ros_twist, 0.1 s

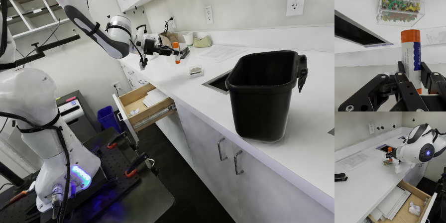R 636 115 140, 72 -51 -47, 59 81 2, 27. Camera 117 -573 337, 39 76 -52, 76 -59 -29

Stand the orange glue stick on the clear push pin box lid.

twist: {linear: {x: 0.067, y: -0.085, z: -0.022}, angular: {x: -0.13, y: -0.17, z: 0.01}}
gripper: {position: 0.000}
